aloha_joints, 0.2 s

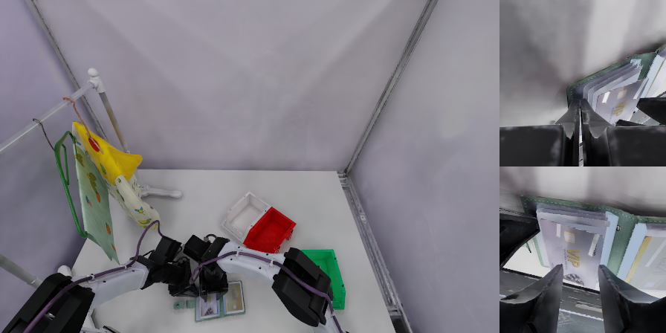R joints 59 119 87 -51 -7 51, 158 62 41, -5 18 -98, 16 -97 -18, 33. L joints -24 85 30 -16 26 -38, 175 120 15, 9 -53 -84, 15 -83 54, 0. Camera -59 -36 893, 68 -3 -73, -1 -100 3
[-0.417, 1.483, 0.531, -0.277, 0.461, -0.671, 0.00, 1.038, 2.078, 1.517, -0.885, -0.122, 0.883, 0.39]

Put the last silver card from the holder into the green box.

[-0.424, 1.477, 0.525, -0.282, 0.442, -0.682, 0.00, 1.031, 2.055, 1.494, -0.838, -0.158, 0.872, 0.38]
